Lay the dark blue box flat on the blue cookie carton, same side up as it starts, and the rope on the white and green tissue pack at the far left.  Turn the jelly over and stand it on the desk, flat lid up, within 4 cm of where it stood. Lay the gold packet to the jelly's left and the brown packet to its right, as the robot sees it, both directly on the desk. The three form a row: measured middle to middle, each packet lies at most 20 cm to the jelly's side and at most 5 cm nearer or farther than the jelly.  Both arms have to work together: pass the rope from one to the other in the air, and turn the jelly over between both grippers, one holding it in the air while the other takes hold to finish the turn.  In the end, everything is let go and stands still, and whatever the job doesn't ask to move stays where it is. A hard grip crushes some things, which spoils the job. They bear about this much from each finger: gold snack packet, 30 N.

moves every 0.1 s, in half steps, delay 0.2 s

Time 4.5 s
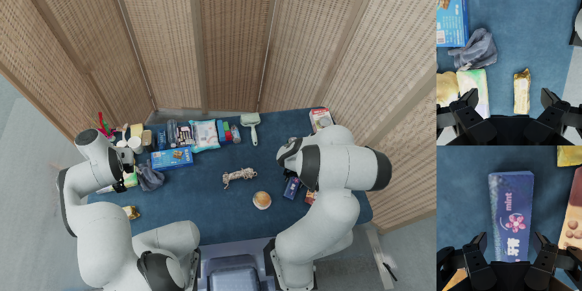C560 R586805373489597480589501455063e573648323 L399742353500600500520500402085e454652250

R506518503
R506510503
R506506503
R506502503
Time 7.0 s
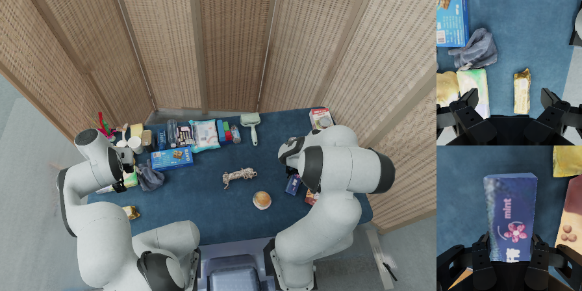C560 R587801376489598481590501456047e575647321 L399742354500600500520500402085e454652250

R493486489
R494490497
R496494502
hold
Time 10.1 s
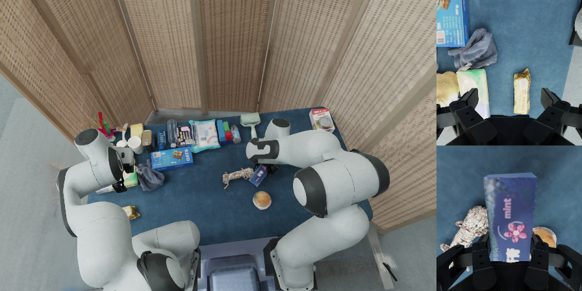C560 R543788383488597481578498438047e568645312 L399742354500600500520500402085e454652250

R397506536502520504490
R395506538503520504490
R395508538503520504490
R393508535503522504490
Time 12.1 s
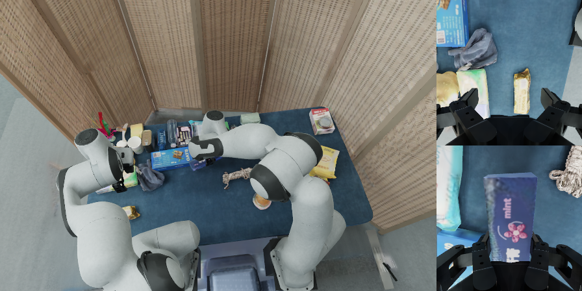C560 R474789400482598490543499410047e541658329 L399742354500600500520500402085e454652250

R391504533500518504490
R393504533500518502490
R395504534500516502490
R397502534500516502490
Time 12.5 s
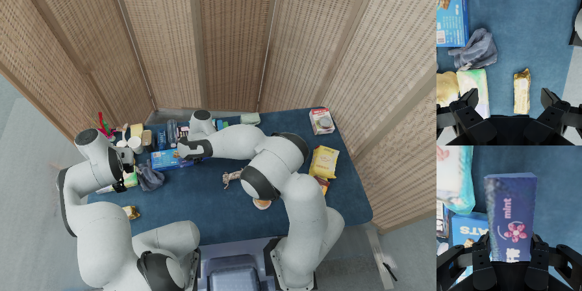C560 R460789403480598492534500406047e535663332 L399742354500600500520500402085e454652250

R397502534500516502490
R397502534500518500490
R401506534500518500490
R407510533500516500490
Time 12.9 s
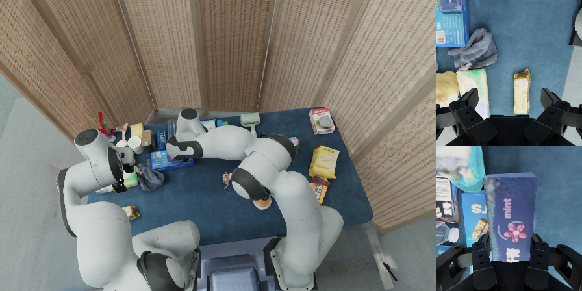C560 R446789406478597494526500403047e528670334 L399742354500600500521500402085e454652250

R432510528500510500490
R451524524500508500490
R465530520
R472534517
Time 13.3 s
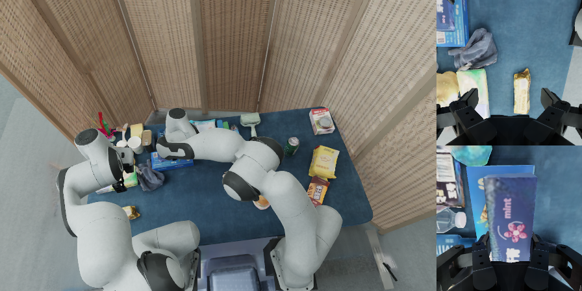C560 R434791409478598495519499402047e522677336 L399742354500600500521500402085e454652250

R478524513
R482520512
R485516510
R487514508
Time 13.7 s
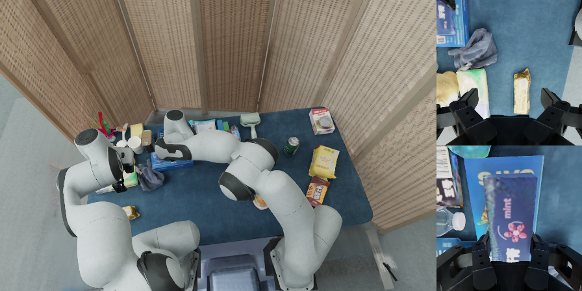C560 R432796410479598495517499402047e519682338 L399742354500600500521500402085e454652250

R487510508
R485510508
R485512510
R485514510503502504490
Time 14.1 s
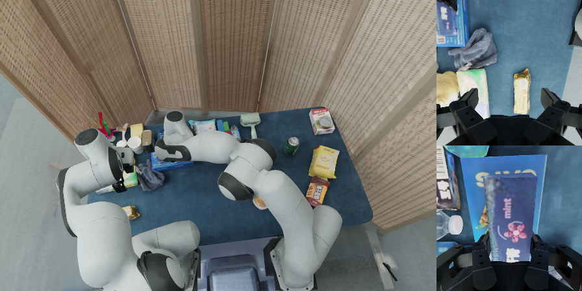C560 R432799410480598494517498402047e519684338 L399742354500600500521500402085e454652250

R485512510503502504490
R485508510503502504490
R485506510503502504490
R485506510503502504514
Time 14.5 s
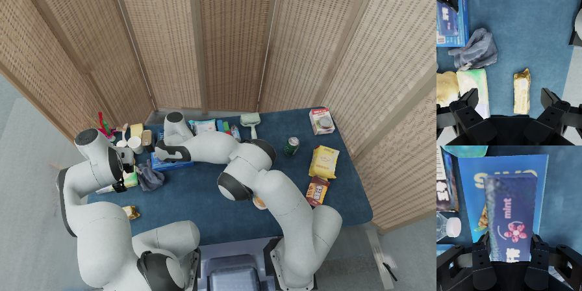C560 R432800410480598494517498402047e518685339 L399742354500600500521500402085e454652250

R485504510503502504505
R485504510503502504528
R487504508503502504523
R490504503502502504522
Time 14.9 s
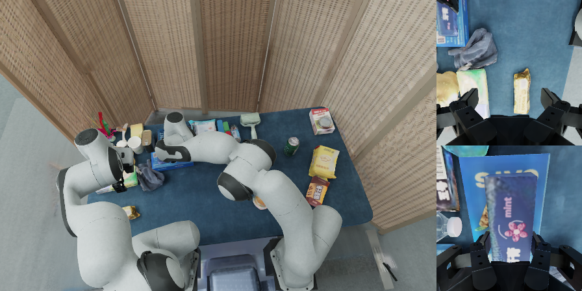C560 R431800411480598495517499401052e518685339 L399742354500600500521500402085e454652250

R492500499500502502509
R494498497
R497496496
R498496496
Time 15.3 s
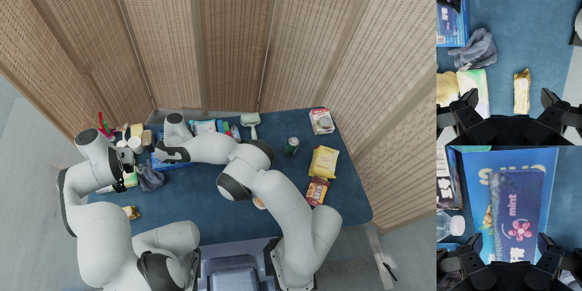C560 R430801412479598497516500401074e518686339 L399742354500600500521500402085e454652250

R500498496
R502498496
R502498498
R502498498
R502498498
R502498498
R502498498
R502498498
R502498498
R502476498
R502454498
R506428497
R508408497
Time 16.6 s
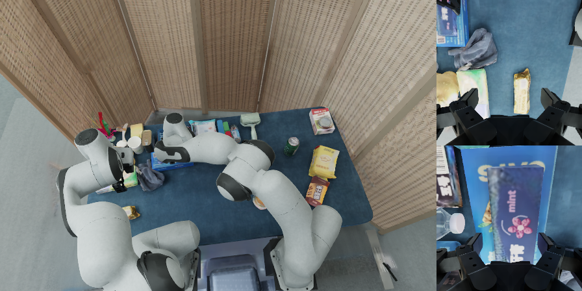C560 R429800412478598496516500401074e518686339 L399742354500600500521500402085e454652250

R531410492500498502510
R556422485500498502510
R584454476500496502510
R603480466498494502500
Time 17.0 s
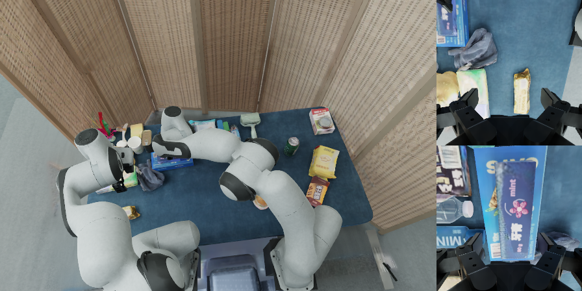C560 R429788412476597496516500401080e521680337 L399742354500600500521500402085e454652250

R608498461500492504500
R608506461501492506500
R606506458501494508500 L515508506500498496500
R604504458503494508500 L531514512501498492500
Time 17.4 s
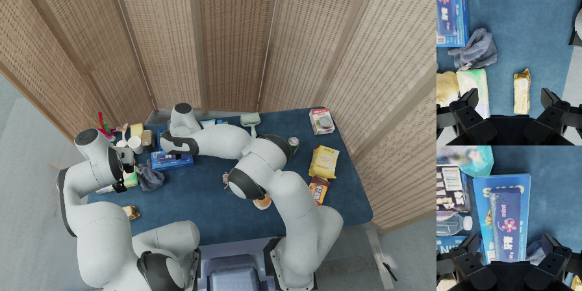C560 R441785410476597494516498401085e527671335 L399742354500600500521500402085e454652250

R604500460503492508500 L550526520501498488500
R604498460503492508500 L565536526504498484500
R603498462503492506500 L571542531504496482500
R603498464505494507500 L573546533506496483500
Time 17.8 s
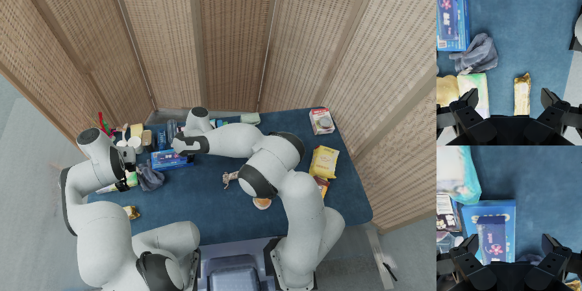C560 R455787406472596492518497402085e535664333 L403743355503600500521500402085e453652250

R601500464505494507500 L570546535506496485500
R601500462505494507500 L568546534506496485500
R601500462505492507500 L568546534506496485500
R601500464505492507500 L568546536506496483500
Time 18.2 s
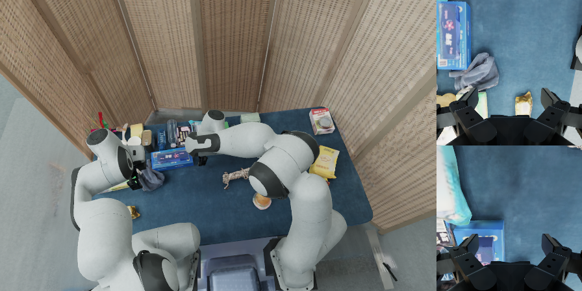C560 R469788402469595491519497402085e542659331 L413747359511599502522499403085e450651251

R601500466505494507500 L568546534506496483500
R601500466505494507500 L568546534506496483500
R601500466505494507500 L566546534506496485500
R601500466505494507500 L566546534506496485500
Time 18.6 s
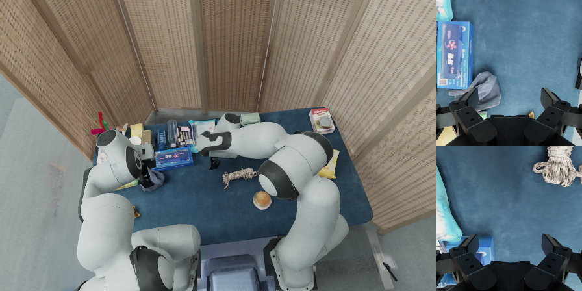C560 R482789398466593489521496402085e548655328 L424753363519598504523500403085e447650254

R601500466505494505500 L564546534506496483500
R601500466505494505500 L564546534506496483500
R599500464505492505500 L562546534504496482500
R595500465505492507500 L559544531504496484500
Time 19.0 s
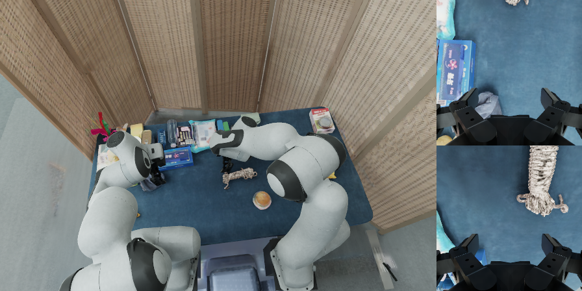C560 R496790394463592488523497403085e554652326 L435758368527596506524500403085e443648258

R572496470503494504500 L540536523503498488500
R562502473503494504500 L532534520505498491500
R553504474502494504500 L528530519505498491500
R549508476502494504500 L526528519507498489500
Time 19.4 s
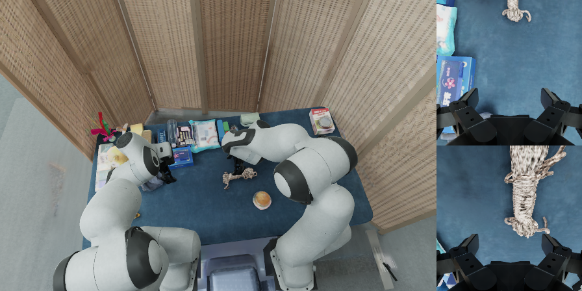C560 R508792391461591489524498403085e558650323 L444763372533594507525498403085e440646265

R545510479502494502500 L522526517507500491500
R534512484 L516524514507500493500
R524514487 L511522511507500495500
R515516490 L507520509507500495500
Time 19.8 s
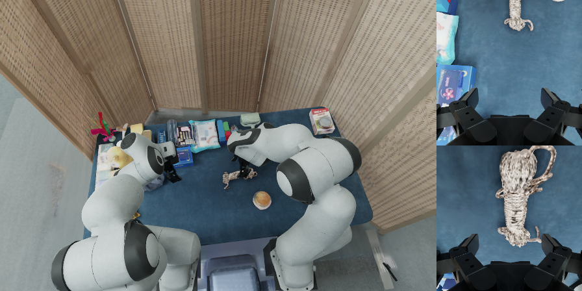C560 R514794389459591488525498403085e560649323 L449765374537592508527498404085e439645269

R515520494 L505520509507500495500
R515524496 L505520509505500495500
R514528498 L505520509505500495500
R514528498 L501520508504502497500
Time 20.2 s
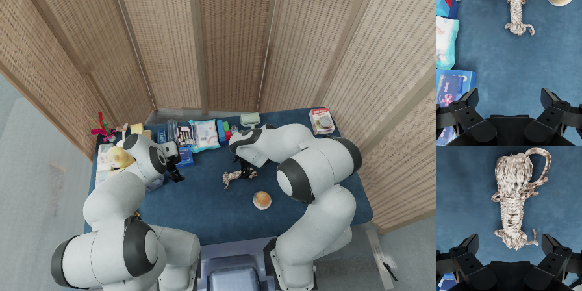C560 R515795388459590488525498403085e560649324 L452766375539592509527498404085e438645271

R514524502 L497516508506502499500
R514518504 L493514507506500499500
R513514506506498499500 L491512507506500499500
R511512505506498499500 L491512505
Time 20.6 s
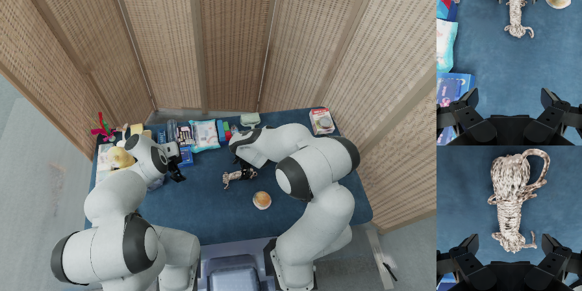C560 R515797386458590487526498403085e559650325 L453767376540591509527497404085e437644272

R513512506506498499500 L491512505
R512512503 L494512503
R508510499 L496508500
R504506498 L498504500
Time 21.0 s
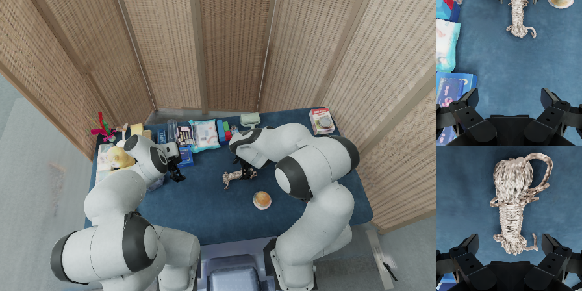C560 R516797387458590488526500403085e559650325 L453768376541591511527499404085e437644273

hold
hold
hold
hold
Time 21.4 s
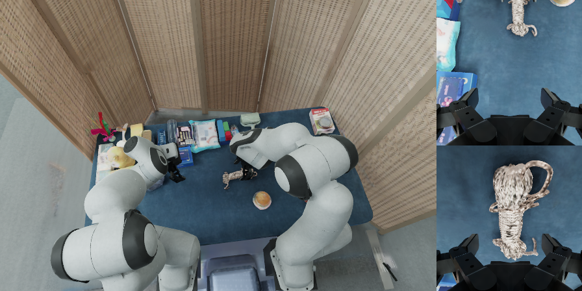C560 R517799387459590489527500404085e559651326 L452769376541591511527500404085e437644274

R498496498
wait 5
R502512500
R502530502
R502542502
R502552502
R502550504
R499546508
